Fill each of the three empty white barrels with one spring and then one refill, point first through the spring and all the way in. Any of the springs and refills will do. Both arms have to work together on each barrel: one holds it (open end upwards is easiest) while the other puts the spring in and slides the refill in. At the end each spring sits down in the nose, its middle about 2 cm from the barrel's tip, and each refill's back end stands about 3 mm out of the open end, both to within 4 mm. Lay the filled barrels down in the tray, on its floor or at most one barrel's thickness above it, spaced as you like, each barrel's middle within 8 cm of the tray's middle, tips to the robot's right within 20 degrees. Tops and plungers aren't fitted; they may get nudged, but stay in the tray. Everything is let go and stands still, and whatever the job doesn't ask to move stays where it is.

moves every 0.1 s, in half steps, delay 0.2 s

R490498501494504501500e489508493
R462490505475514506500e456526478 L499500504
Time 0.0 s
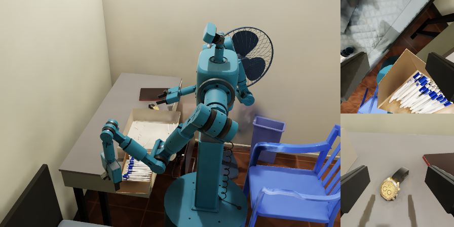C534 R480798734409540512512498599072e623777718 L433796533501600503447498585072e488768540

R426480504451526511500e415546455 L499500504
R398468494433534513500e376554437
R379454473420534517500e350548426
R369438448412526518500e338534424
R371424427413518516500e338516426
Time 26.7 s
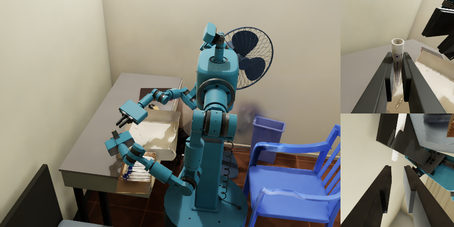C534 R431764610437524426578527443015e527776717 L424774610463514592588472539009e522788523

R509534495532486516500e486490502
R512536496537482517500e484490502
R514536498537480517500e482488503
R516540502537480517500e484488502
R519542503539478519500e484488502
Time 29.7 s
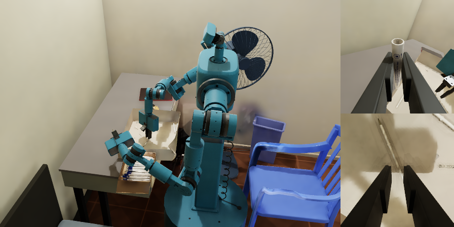C534 R469812647497600492431503572015e502755719 L424774610463514592588472539009e522788523

R506498515508486497500e494494501
R504498512504490497500e496496501
R501500506502494500500e498498502
Re500500500
hold
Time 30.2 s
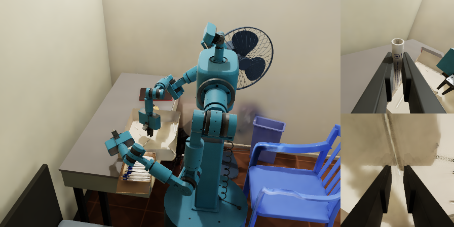C534 R471812652500600499421500561015e501753719 L424774610463514592588472539009e522788523

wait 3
R500508502
R500518502
R500520502
R500518500e490486512
R500510500e487484510
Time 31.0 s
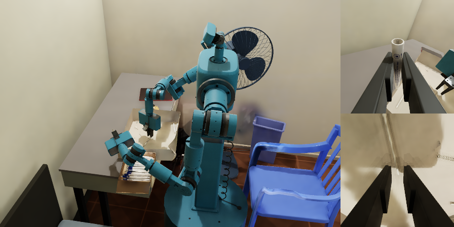C534 R471814653500600500421500561015e501754719 L424774610463514592588472539009e522788523

R497502506
hold
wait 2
Re516522488
Re535544475
R505502495e540548466
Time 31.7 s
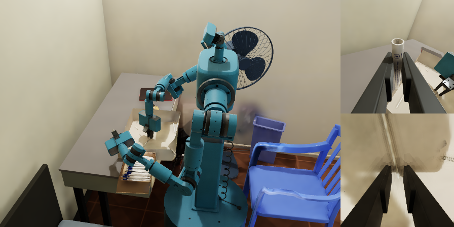C534 R471816653500600501421499561015e500753720 L424774610463514592588472539009e522788523

R504500497e536540469
hold
R503502504
R501502506
hold
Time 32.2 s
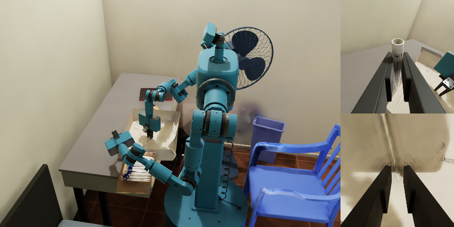C534 R471816652499600500421500561015e506759716 L424774610463514592588472539009e522788523

hold
hold
hold
hold
R500502500
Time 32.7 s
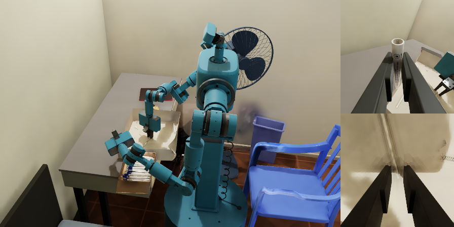C534 R471816653500600500421500561015e507761715 L424774610463514592588472539009e522788523

R500504500
Re480480519
R500504500e473470524
R495504507
R498502502
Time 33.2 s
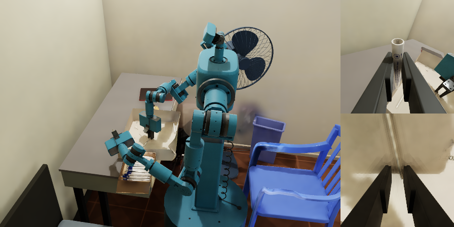C534 R472817652500600500420500561015e506759716 L424774610463514592588472539009e522788523

R500504500e482478517
R500506500e476470519
R500500500500500500500
R500500500
hold
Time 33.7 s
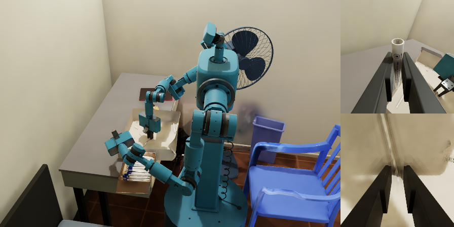C534 R471818652500600500421500561015e501754719 L424774610463514592588472539009e522788523

hold
R500500500502500500495
R500500500502500500495
R500500500500500500495
R500500500500500500495
R500500500500500500495
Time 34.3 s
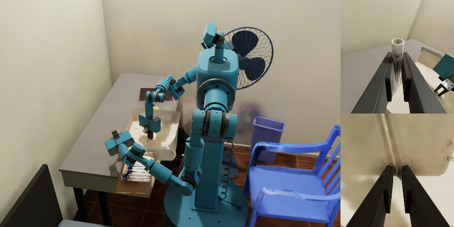C534 R471818653500600500421500561009e501754720 L424774610463514592588472539009e522788523

hold
hold
hold
hold
hold
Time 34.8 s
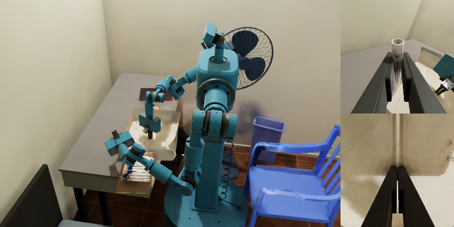C534 R471818653500600500421500561001e501754719 L424774610463514592588472539009e522788523

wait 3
R500486500
R500472500
R495440491499514496500
R492414483497526490500e465454481
R483430464493546481500e469460464
R473454453492568473500
R474464447492572471500
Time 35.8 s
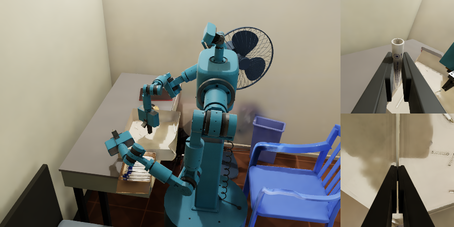C534 R470805650507600498432506573001e497748717 L424774610463514592588472539009e522788523

R475470451492572471500
R477466449490572471500
R475464451490574471500
R473456451490574475500
R475450455491572477500
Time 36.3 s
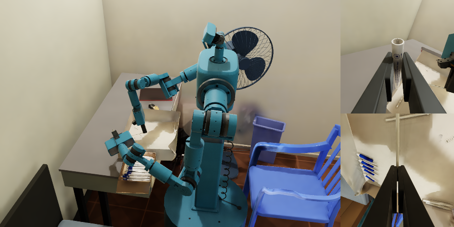C534 R464795637526594478500523597001e493743707 L424774610463514592588472539009e522788523

R476444457489572479500
R476438459488574484500
R476432461488572486500
R475428463490572487500
R475424463490572489500
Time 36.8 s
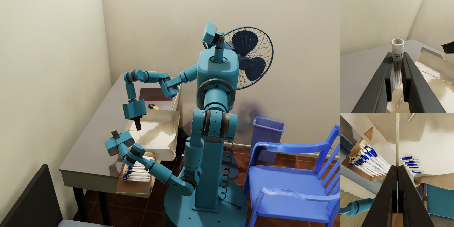C534 R457779624518585451569525568001e494745706 L424774610463514592588472539009e522788523

R475422465489568491500e498498500
R468424462483566494500e498496500
R460426461479564497500
R450432463471558498500
R444436459464552501500
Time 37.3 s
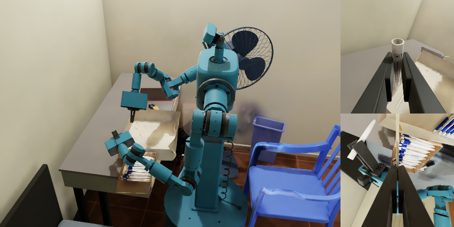C534 R448759614485578439598521504001e496747706 L424774610463514592588472539009e522788523

R438448460460546506500e522528495
R434454461457540508500e524530501
R431464469459538510500
R435466467459536510500
R451488469471524506500e525522480
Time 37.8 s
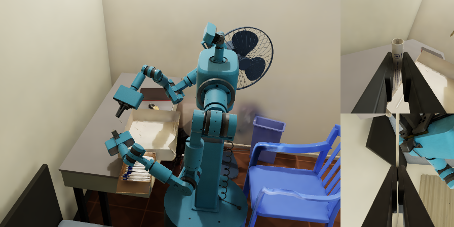C534 R430742604450550429586516451001e502754701 L424774610463514592588472539009e522788523

R466512474484514502500e506506501
R481518493494506503500
R498516498
R500510502e491494519
Re488492518
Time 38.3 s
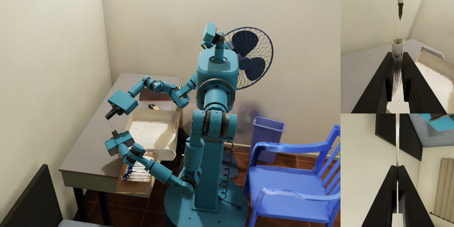C534 R419741598437533430576508435001e508760697 L424774610463514592588472539009e522788523

hold
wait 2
R500504502
R499510506
R501514508
R503514506e489494536
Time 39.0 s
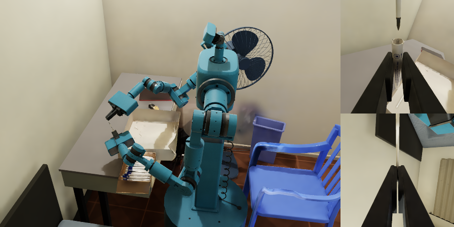C534 R419743598437533430576509435001e507760700 L424774610463514592588472539009e522788523

R503520506e487492540
R500526512
R504532512
R506536511
R506538511e510512529
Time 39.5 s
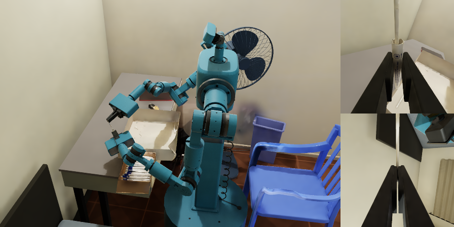C534 R420748600437533430576509435001e507760706 L424774610463514592588472539009e522788523

R506538513e508510531
R506538515
R506538511
R505532509
R505526509
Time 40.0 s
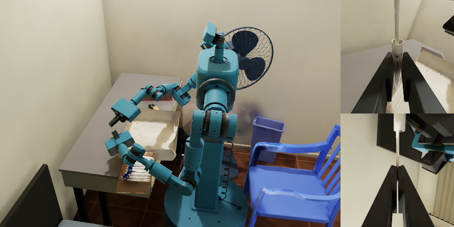C534 R422757603437533430576508435001e511764711 L424774610463514592588472539009e522788523

R503514506
R500504502
hold
hold
R500500500498500500520
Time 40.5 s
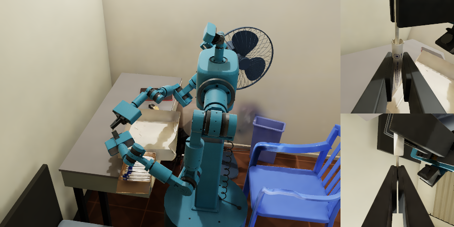C534 R423761604437533430576508435001e513767712 L424774610463514592588472539009e522788523

R500500500498500500520
R500502500500502500510
hold
hold
hold
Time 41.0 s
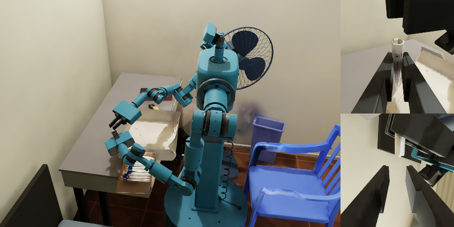C534 R423761604436532430576509435021e514767713 L424774610463514592588472539009e522788523

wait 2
R505496507
R512490514e495496523
R523480523e499498533
R531474534
R524478527
R515484518
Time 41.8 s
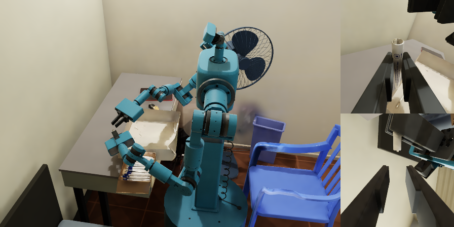C534 R427758608436532430576509435021e514767716 L424774610463514592588472539009e522788523

R507492507
hold
hold
hold
R505506509502504502500 L505500503499500492491
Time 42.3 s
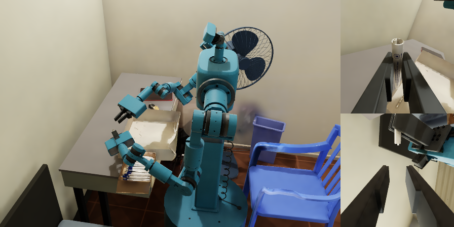C534 R429755611436532430576509435021e516768719 L424774610463514592588472539009e521787523

R510510517505508505500 L509500505500502484491
R523522531510518511500 L516498512499504466491
R533534546512528516500 L523498517499504450491
R544548556517536520500 L531496522498504440491
R552554565521540521500 L536496525496506430491e447480511
R564562570525530509500 L534498528492502428491e443478512
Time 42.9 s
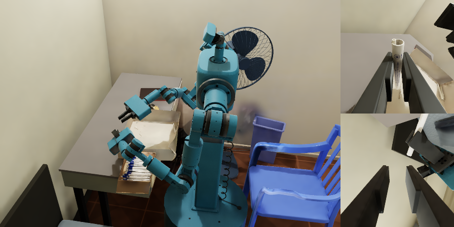C534 R434761621421530447560523424021e529777716 L429775613473526593574445538009e516786526

R571568575532522496500 L536502527488496429491
R568560569533508479500 L536508527482492432491
R565556560531494463500 L536512529478490432491
R558542552529488460500 L538518529473480437491e463478527
R553538549528486458500e461488483 L538524529468474444491e469480525
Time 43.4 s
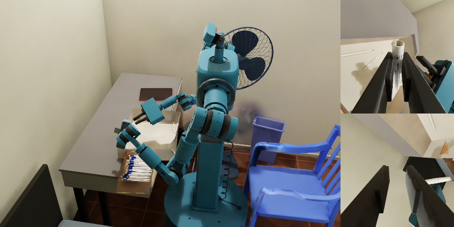C534 R452778640415545473548544424021e549785713 L440777620496549587519415548009e504780534

R553536547528484456500e456486476 L538534527461470455491
R555536543526484456500 L536536527458466463491
R555534545524482458500 L538538529459462469491e490484544
R557534547524478456500 L536544527458458474491e485482536
R559534546522474456500 L538554525460456471491
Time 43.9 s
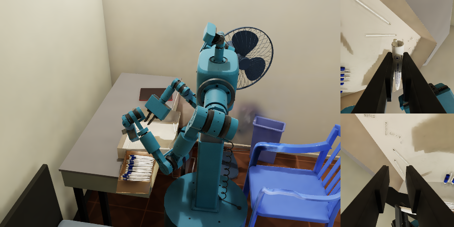C534 R468790655447583481575536445021e539782711 L450786627501576565463440571009e500775547

R561532544518472459500 L540556529465450469491
R567532547516468457500 L543560530471444466491e521490552
R569532545512466458500 L543566530477442465491e503492522
R569532545510464458500 L533562522482448470491
R573530544510462456500 L529556518484454474491
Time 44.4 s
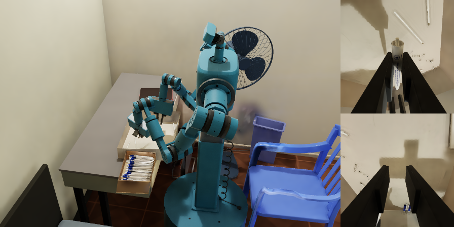C534 R487800667491599490597506475021e530778712 L460801634503593536417482553009e501771560

R564526539509468462500e488492532 L518548512490476485491e484498486
R553524535508472469500e487492538 L506544503497494496491e480504473
R534516528505480479500 L500530498
R520510515502488488500 L499518496
R511504507501496494500 L500508500e482496484
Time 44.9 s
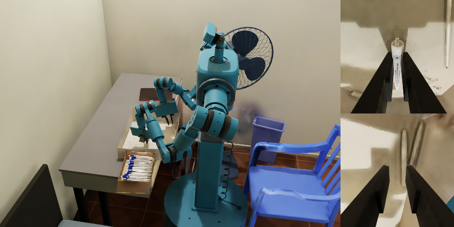C534 R504807677527596500596473504021e528777717 L465814637508595529404499529009e500771559

Re493496511 Le482496486
Re491494511
hold
hold
hold
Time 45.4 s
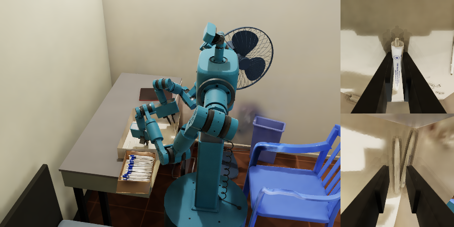C534 R506808679532595503594468508021e528777720 L465817637509595529404500529009e498771557

R506512499
R512522498500498500500
R512522500
R510522501e503500522
R504512499e499496518
R501502504
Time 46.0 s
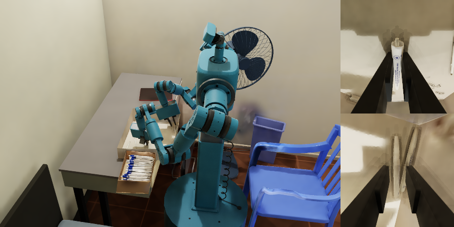C534 R508812679532595503594468508021e529778721 L465817637509595529404500529009e498771557

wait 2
R500502500
R500506500
R500504500
R500504500
R500504500
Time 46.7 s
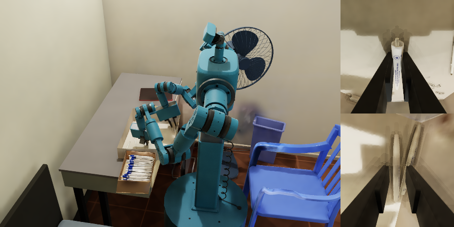C534 R508813679532595503594468508021e529777723 L465817637509595529404500529009e498771557

R500504500e493494511
R500504500e492494513
R499504504
R500504502
R500504500
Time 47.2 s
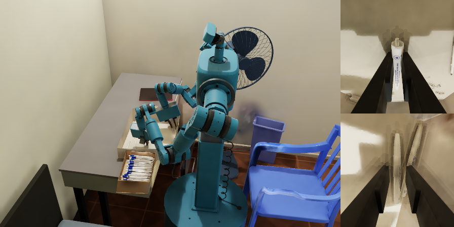C534 R508815679532595503594468508021e529777725 L465817637509595529404500529009e498771557

R500504500
R500504500
R500504500
R500504500
R500504500
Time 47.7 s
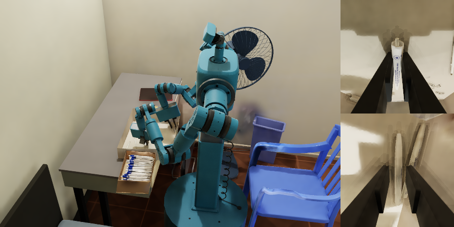C534 R508815679531595503595468508021e529777725 L465817637509595529404500529009e498771557

R500504500
R500506500
R500504500
hold
hold
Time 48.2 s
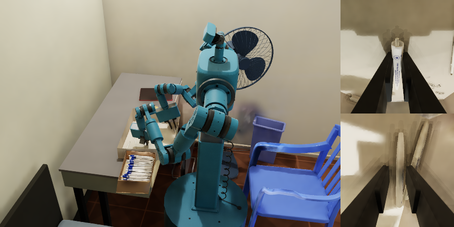C534 R508816679531595503595468508021e529777725 L465817637509595529404500529009e498771557

R500498500
R500496500
hold
R500500500500500500495
R500502500500500500495
R500502500500500500494
R500500500500500500494
R500500500500500500495
R500502500500500500495
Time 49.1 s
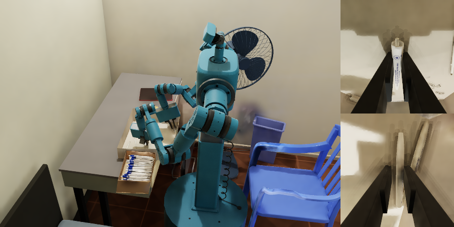C534 R508816679532595503594468508014e529777725 L465817637509595529404500529009e498771557

R500502500500500500495
R500500500500500500495
R500500500500500500495
R500500500500500500495
R500500500500500500495e517512477
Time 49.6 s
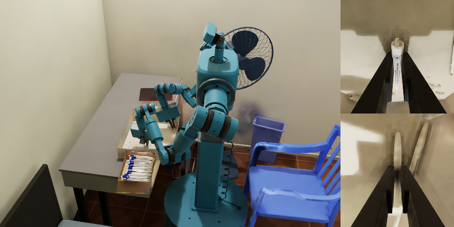C534 R508816679532595503594468509008e530777725 L465817637509595529404500529009e498771557

R500502500500500500507e532522453
R503502495e535522445
R503500495e534518443
R503500495e532514441
R503500494
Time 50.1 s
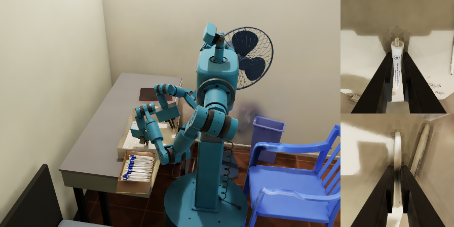C534 R507816679531595503595469509008e535780717 L465817637509595529404500529009e498771557

R503500495
hold
hold
R500498500500500500514
R498496500500500500513
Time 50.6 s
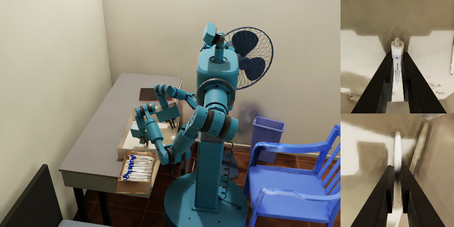C534 R508816679531595503594468509008e538782710 L465817637509595529404500529009e498771557

R494484499500500500505
R492474497e468486517
R490474497e465484525
R489476506
R494488501
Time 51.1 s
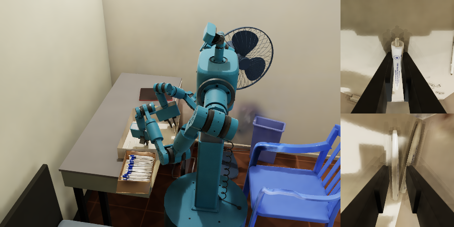C534 R507813678532595503594467508021e535781711 L465817637509595529404500529009e498771557

hold
Re495498509
Re495498509
hold
hold
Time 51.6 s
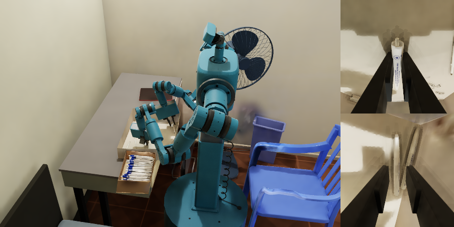C534 R506811678532595503594468509021e532779713 L465817637509595529404500529009e498771557

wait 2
R504510499
R506520501500502500500
R508522501
R508520501e500498530
R506512501e494496529
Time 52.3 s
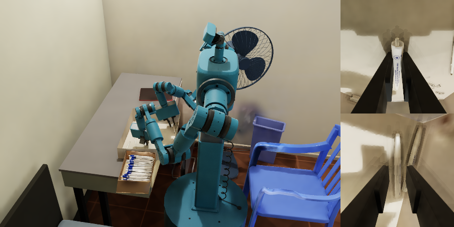C534 R507813678532595503595468508021e533780714 L465817637509595529404500529009e498771557

R501502506
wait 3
R500502500
R500504500
R500504500
R500504500
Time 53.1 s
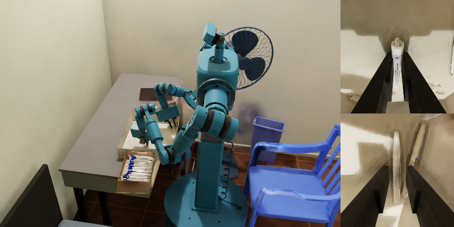C534 R508815679532595503594468508021e533780718 L465817637509595529404500529009e498771557

R500506500e490494518
R500504500e489492520
R498502502
R500504500
R500500500
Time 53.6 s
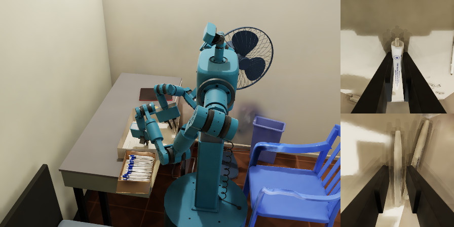C534 R508816679532595503594468508021e532779721 L465817637509595529404500529009e498771557

R500500500
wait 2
R500502500500500500495
R500504500500500500495
R500502500500500500494
R500502500500500500494
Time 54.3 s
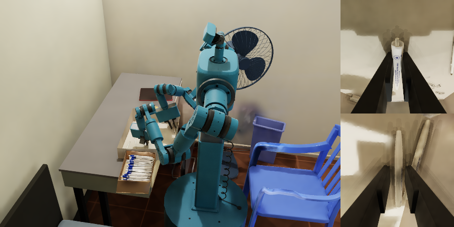C534 R508816678532595503595468508018e532779721 L465817637509595529404500529009e498771557

R500502500500500500494
R500500500500500500495
R502500500500500500495
R500500500500500500495
R500500500500500500495
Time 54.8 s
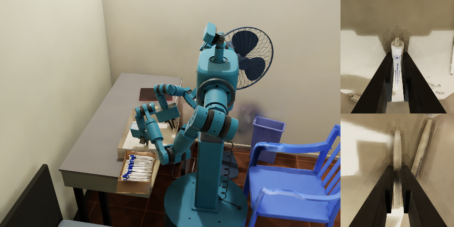C534 R507817678531595503595469507009e532779721 L465817637509595529404500529009e498771557

R500500500500500500495
R496492501500500500507 L500500500500500500514
R492482501 L502500500498500500508
R481460497 Le482494488
R471442494 Le479494483
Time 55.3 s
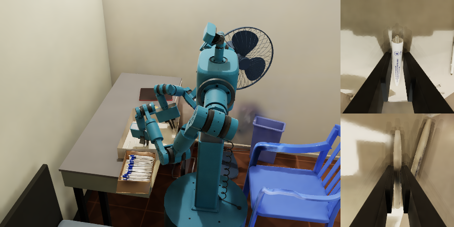C534 R507816679532595503594468508009e531778721 L465817637509595529404500529017e498771557

R454426486493506505500e439464498 L495488493
R442416478487512508500e430456506 L497476490
R431424469484518512500 L488458486511514507511
R427436458478524515500 L479446479518526514511
R429446451474528516500 L470456474525540523500
